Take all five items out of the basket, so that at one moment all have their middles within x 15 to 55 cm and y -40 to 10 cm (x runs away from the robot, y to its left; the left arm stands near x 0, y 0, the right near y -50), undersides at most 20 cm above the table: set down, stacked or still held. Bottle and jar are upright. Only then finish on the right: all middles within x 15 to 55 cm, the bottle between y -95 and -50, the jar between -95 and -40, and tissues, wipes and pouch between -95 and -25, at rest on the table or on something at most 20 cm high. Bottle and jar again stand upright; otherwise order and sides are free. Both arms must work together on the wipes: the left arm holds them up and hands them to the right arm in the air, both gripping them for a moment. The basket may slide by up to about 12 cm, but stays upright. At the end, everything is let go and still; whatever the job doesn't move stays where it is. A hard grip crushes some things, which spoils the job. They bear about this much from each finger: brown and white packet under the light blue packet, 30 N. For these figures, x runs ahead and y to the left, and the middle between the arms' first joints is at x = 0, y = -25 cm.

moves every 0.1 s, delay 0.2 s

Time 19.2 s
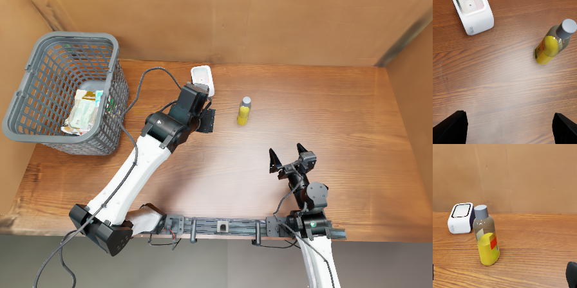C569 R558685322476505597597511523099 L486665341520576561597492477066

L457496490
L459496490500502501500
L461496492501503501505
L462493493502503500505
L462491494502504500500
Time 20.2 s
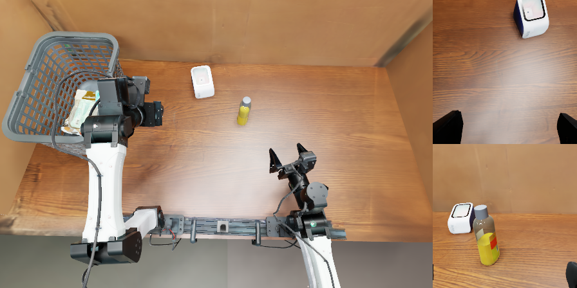C569 R558685322476505597597511523099 L447658342514575564599491489072

L466490504503504501500
L465490505503504501500
L465490505503504500500
L465491506503504500500
L465493507503503500500
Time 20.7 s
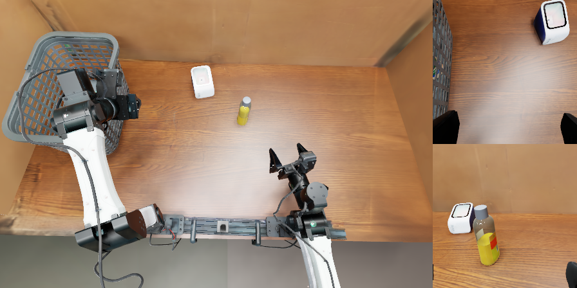C569 R558685322476505597597511523099 L430655346513575565599490492077

L465493507503503501500
L465493507503503501500
L465494508502502501500
L464496510
L464497510502502500500
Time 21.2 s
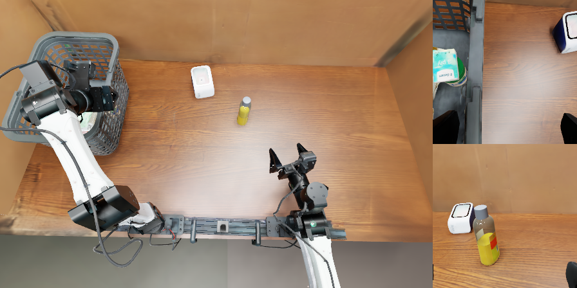C569 R558685322476505597597511523099 L412653351512574566599489494077

L464500511502501500500
L465502512501501500500
L466503512
L467509514499501501500
L468514516499500501500
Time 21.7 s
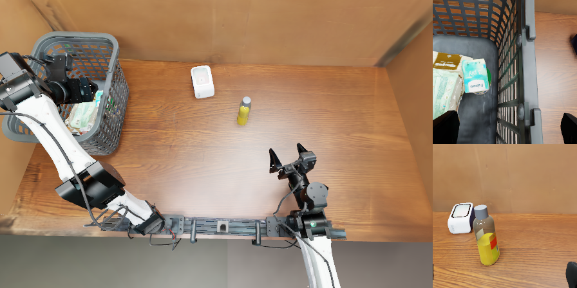C569 R558685322476505597597511523099 L396654358511574566599488497077

L471517516498500501500
L476524515496500501500
L480530515495500501500
L483533514494499502500
L489535515494500502500
